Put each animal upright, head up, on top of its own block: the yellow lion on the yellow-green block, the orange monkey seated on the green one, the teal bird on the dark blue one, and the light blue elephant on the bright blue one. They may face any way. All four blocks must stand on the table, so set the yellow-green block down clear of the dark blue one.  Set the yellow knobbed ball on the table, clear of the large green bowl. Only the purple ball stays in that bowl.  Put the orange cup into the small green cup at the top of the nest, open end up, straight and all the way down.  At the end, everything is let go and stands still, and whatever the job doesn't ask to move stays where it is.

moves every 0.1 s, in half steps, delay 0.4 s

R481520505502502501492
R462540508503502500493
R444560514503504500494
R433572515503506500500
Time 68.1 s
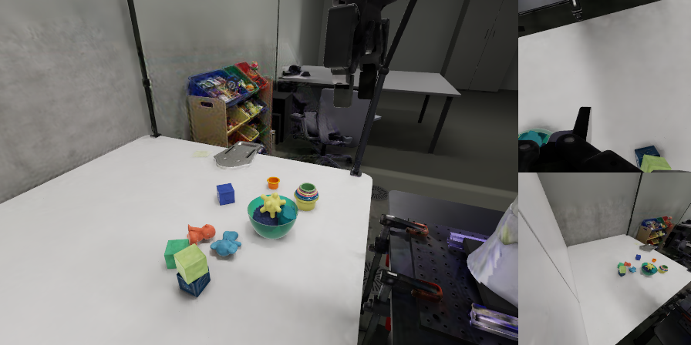C530 R533525338504599485439490422087e646443318

R428578518504506498500
R443558515504506498500
R443556518504506498500
R439552520506506499500
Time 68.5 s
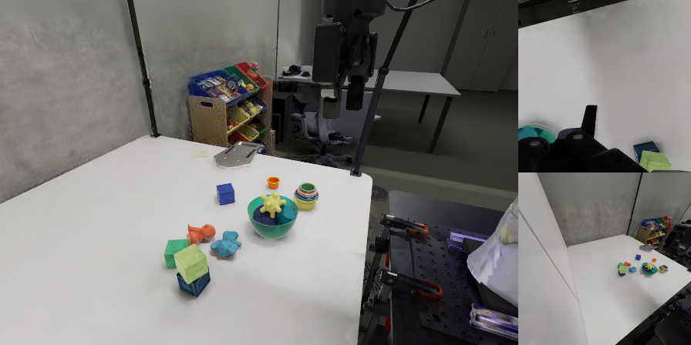C530 R529530339502599486439490422079e642442319

R430556522507508501500
R438546519506506499500
R435550519506506499500
R430554522506506499500
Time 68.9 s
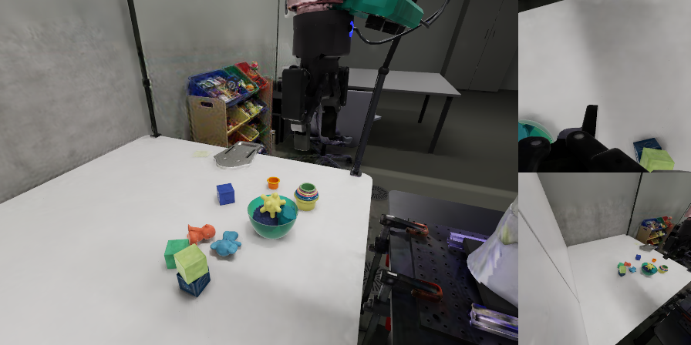C530 R521541341502599486437491423079e631439323

R423560524506508499500
R434548520506506499500
R432552519504506498500
R428556521506506499500
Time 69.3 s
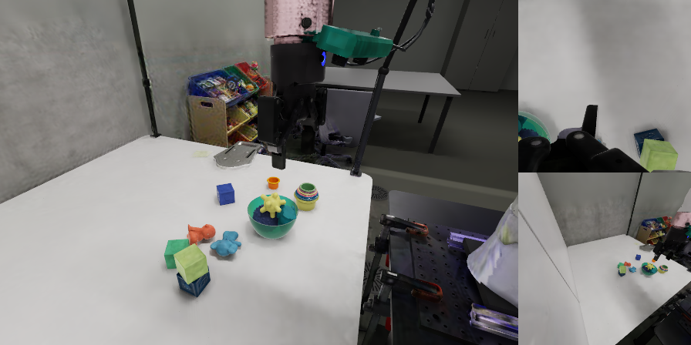C530 R513549343501599488436492424079e621438326

R422562522506508499500
R433552518506506499500
R431554518504506498500
R427556520504506501500
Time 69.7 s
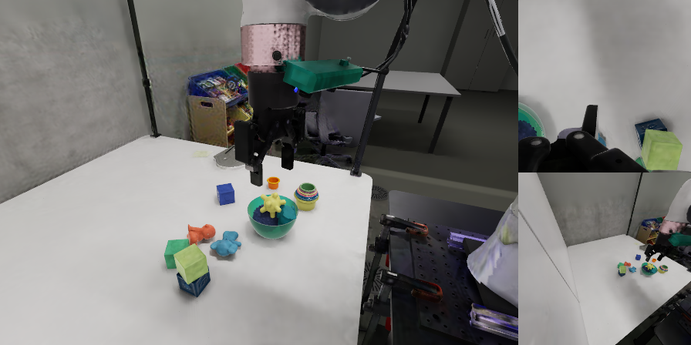C530 R506557345501600490434493425079e610439330

R420562522504508501500
R431552518504506501500
R431556518503506500500
R425558518504506501500
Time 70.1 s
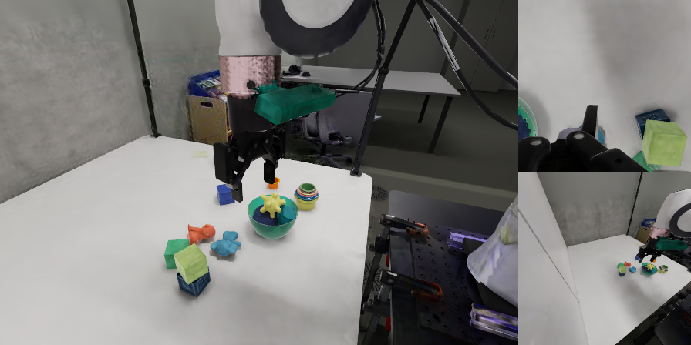C530 R498566347501600493433495426079e599441335

R419564519504508501500
R431554518504506501500
R429558517504506501500
R427560520506506499500
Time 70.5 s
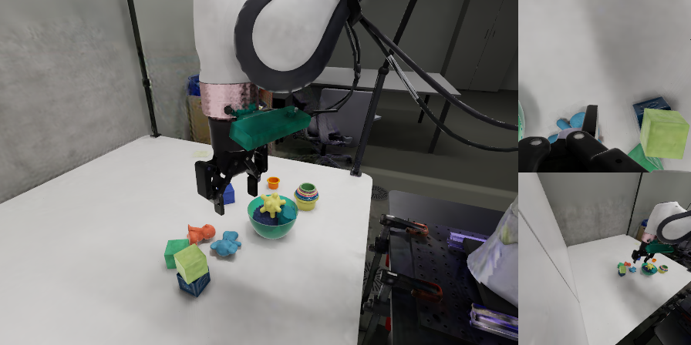C530 R490575349501600494431496428079e588445339

R420564522507508501500
R429554519506506499500
R427558520504506501500
R424562523506506502500
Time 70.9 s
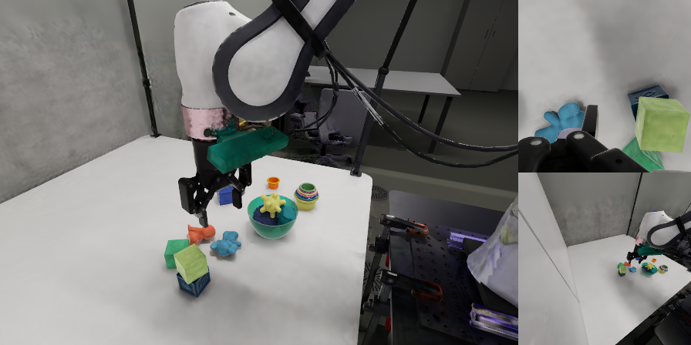C530 R482583351501600495430497429079e578451343

R423564524507508501500
R431556521507506501500
R442556517506506502500
R454550514506504502500
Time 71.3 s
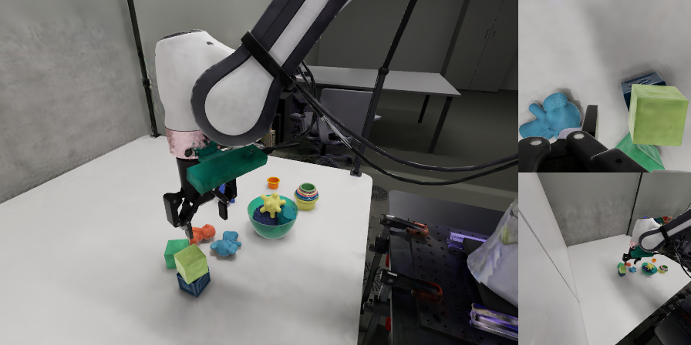C530 R473592352501600497428498430079e569458345

R464544515504504501500
R470538514
R473530514
R474524512506502502500
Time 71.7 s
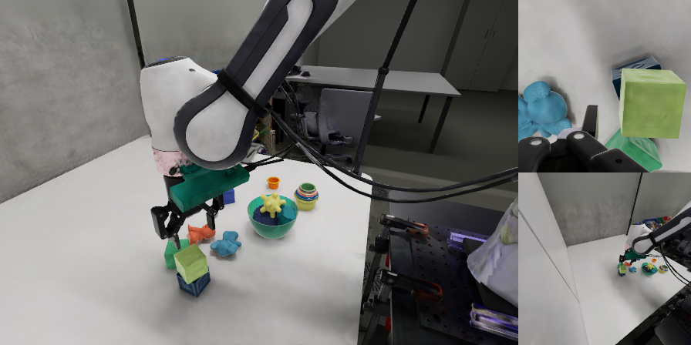C530 R466600354501600498427499432079e561465347

R478520511506502502500
R482520509
R485518509
R485518509
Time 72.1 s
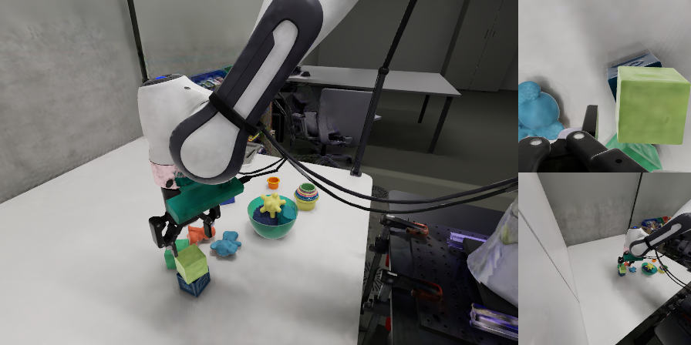C530 R464606355501600498426499432079e557470347

R487512510
R485508511
R485502511
R487500510
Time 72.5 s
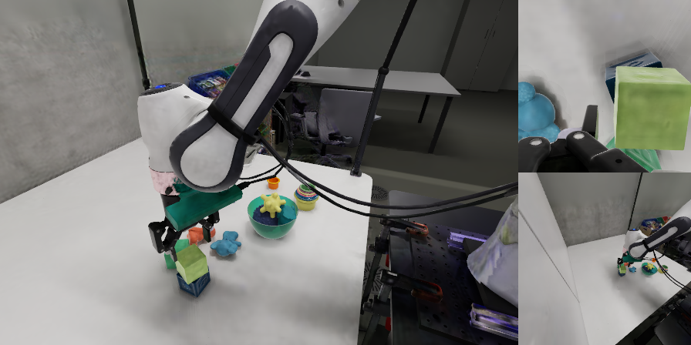C530 R463609354501600498426499432079e556472347

R487498510
R487498510
R489500507
R492502504
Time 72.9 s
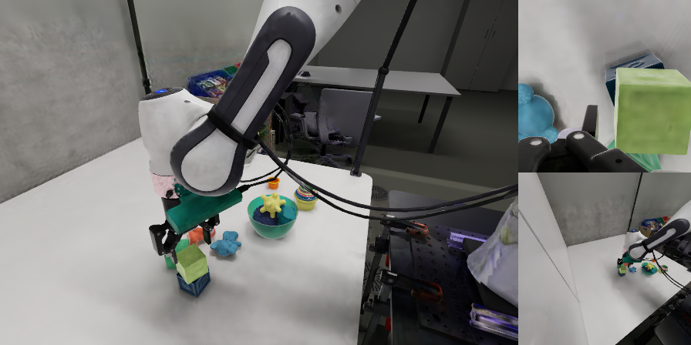C530 R463611355501600498426499433079e555473348

R496502502
hold
hold
hold
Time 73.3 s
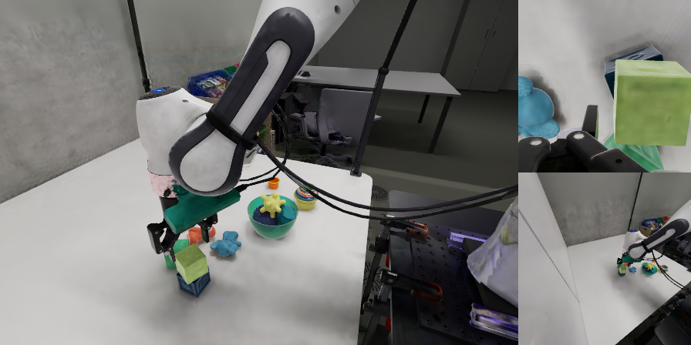C530 R462611355500600500426500433079e555473347

hold
R496514502
R489526504
R488530505
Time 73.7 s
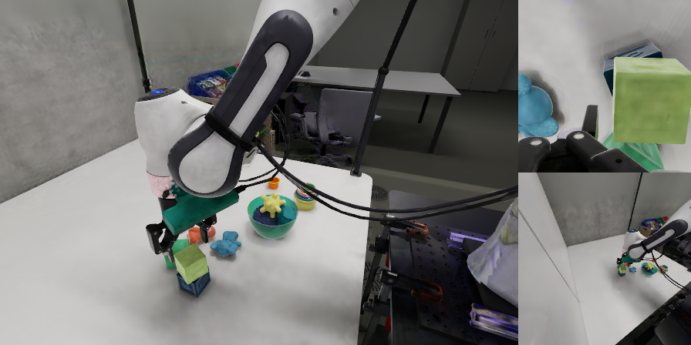C530 R462611356500600500426500433079e554474347

R489534504
R492532501
R494528501
R496524499
R497518500
R501516498
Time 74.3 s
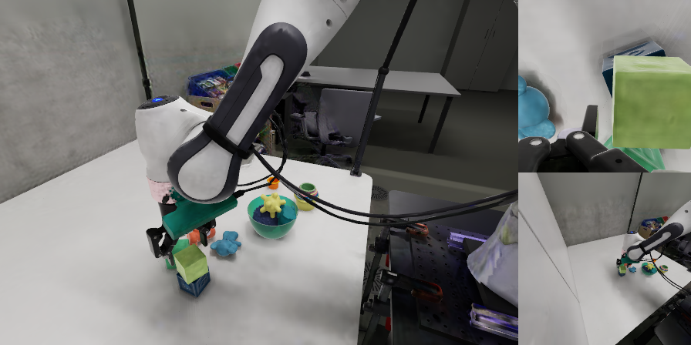C530 R461615356500600500425500433079e552477347

R504514498
R507514498
R507510498
R506506499
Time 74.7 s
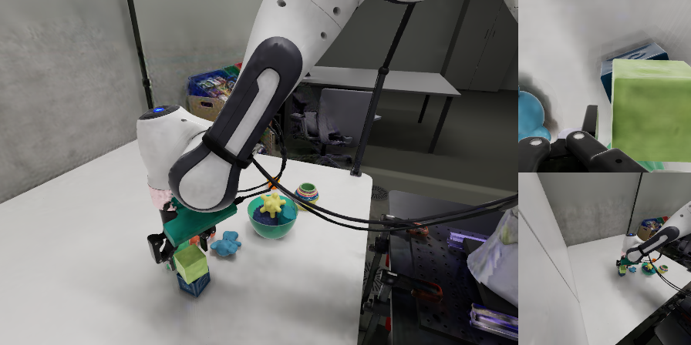C530 R460619356500600500426500433079e551479348

R504502498
R504498498
R504498498
R504498498
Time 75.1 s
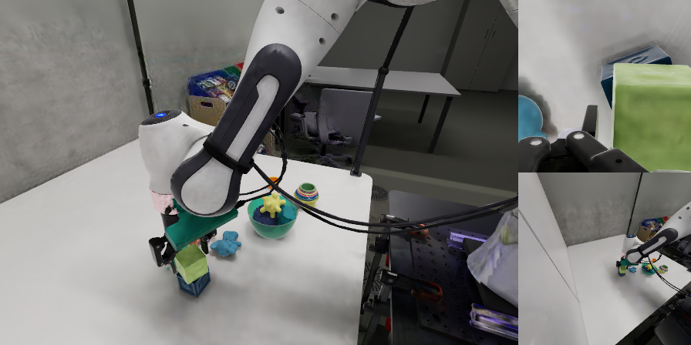C530 R461621356500600500426500433079e550480348

R506498499500502500460
R506498499500502500460
R506498499500502500460
R506498499500500500460
R504498498500500500460
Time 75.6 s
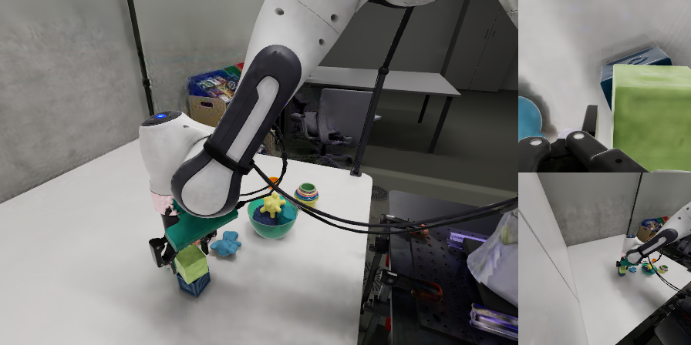C530 R461621356500600500426500433077e550480348

R504498498500500500460
R504498498500500500460
R504498498498500499460
R504498498
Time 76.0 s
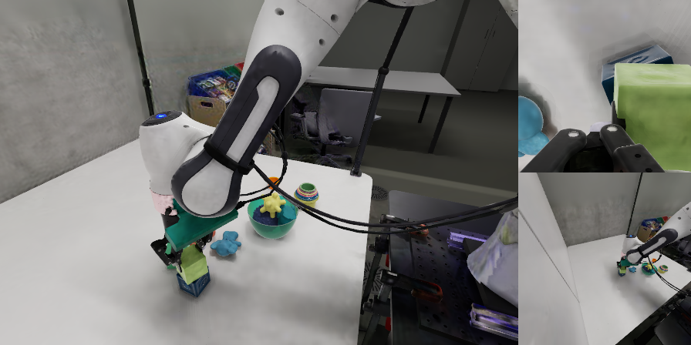C530 R461621356500600500425500434048e550480348

R504498498
R504498498
R504498498
R504498498
R504498498
R504498498
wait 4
R501476498
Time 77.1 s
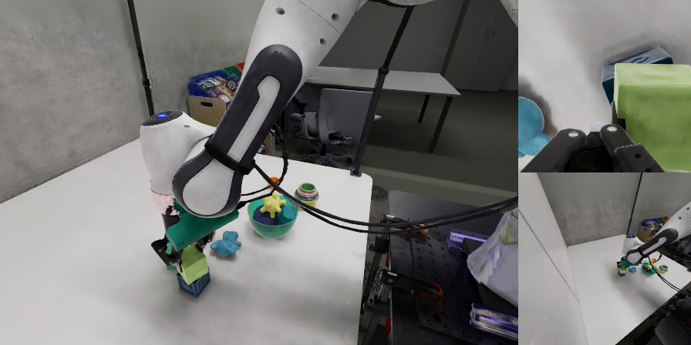C530 R461621356500600500425500434048e550480348

R500454500
R499428494
R499408492499496502490
R512434466499488502490
R524468442499480502490
R532500433499478502490
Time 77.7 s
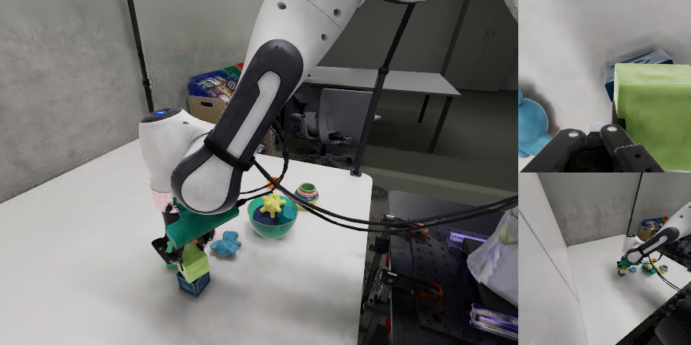C530 R462617356501600500425501434048e552477347

R533526426500476503490
R527536426501474506490
R523538428502474507490
R520538428502472507490
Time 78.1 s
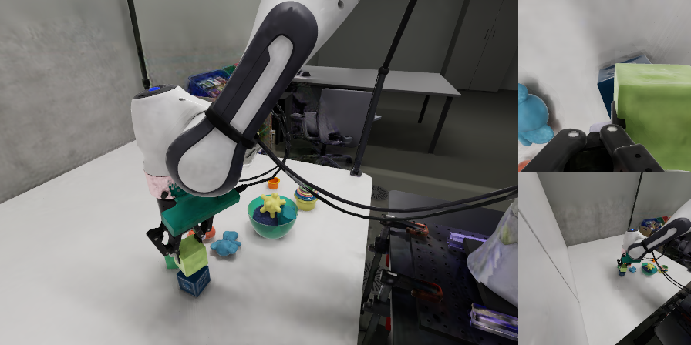C530 R464609351502600499428501431048e555472346

R517538429502472507490
R516538430502472507490
R512544432499472507490
R508548437499474507490
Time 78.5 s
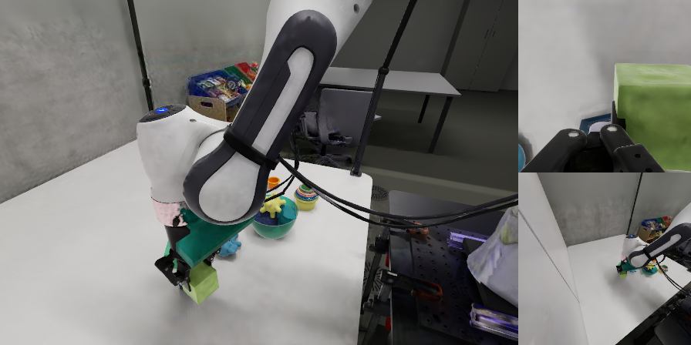C530 R471615337503600498436501423048e555471342

R503548446499478507490
R492550465501482508490
R485550480501488508490
R478548492501490508490
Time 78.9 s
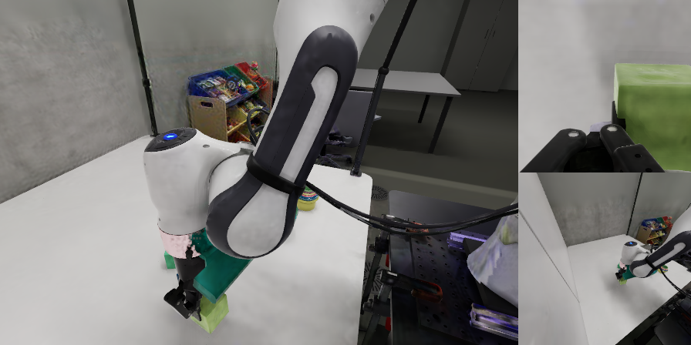C530 R476620327504600498445501417048e554471338

R476538501502494507490
R472536505502494507490
R468532504502494507490
R465532505502494510490
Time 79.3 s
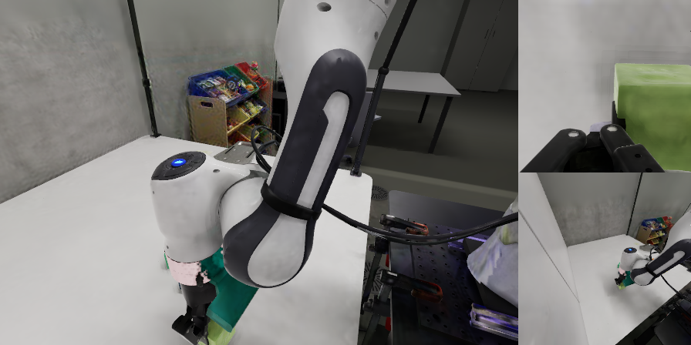C530 R479625321504600498450500413048e553474336

R463530503502494510490
R465530505504494508490
R465532505502494507490
R463530503502494507490
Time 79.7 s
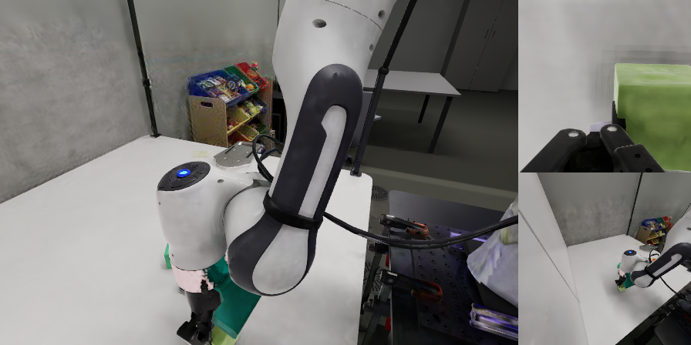C530 R480629320504600497450500413048e551476337

R463526503504494508490
R463522503504494508490
R463518503504494508490
R463516503504494508490
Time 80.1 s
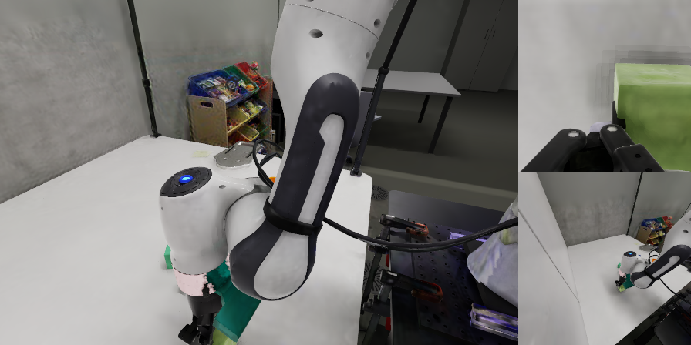C530 R481631320504600497450499413048e550477336

R465514505504496508539
R465516505502496507539
R472516503502496507539
R480512502501498506531
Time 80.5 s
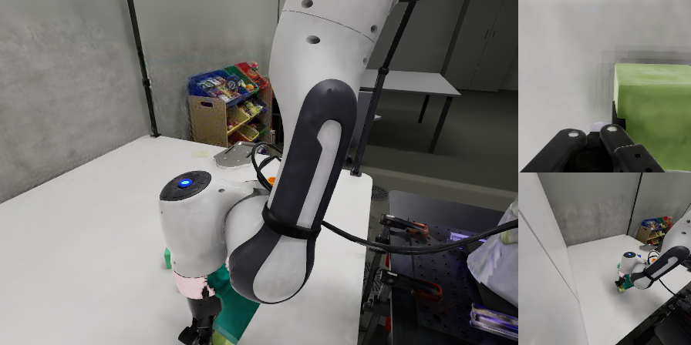C530 R480632320504600497451500413048e550478336

R489508501500498503522
R497502500500500500513
hold
R503496500
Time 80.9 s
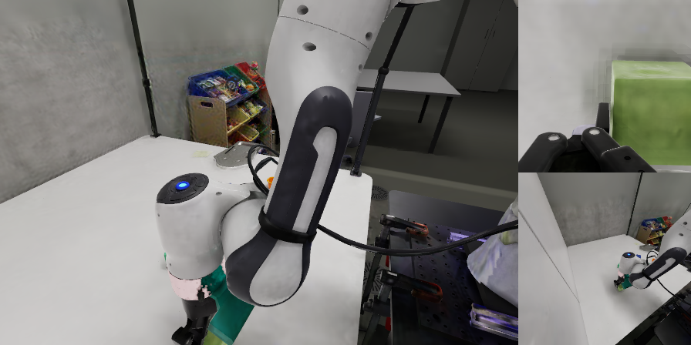C530 R477633321501600498452499412070e549480336

R504496501
R506496499
R506496499
R506496499
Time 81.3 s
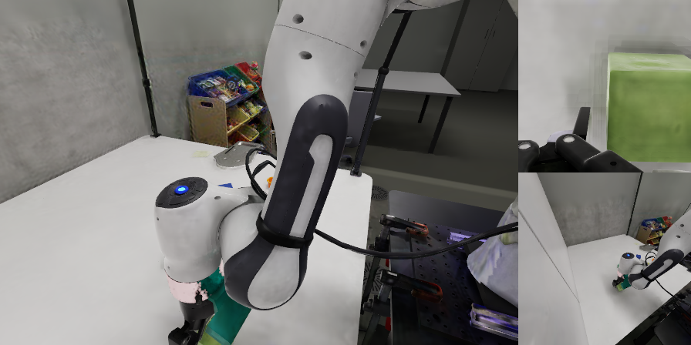C530 R475634321500600498453499412087e548481336

R506496499
R506496499
R506496499
R506496499
R506496499
R504496501
R503496500
R503496500
R503496500
R503496500
R503498500
R501498498
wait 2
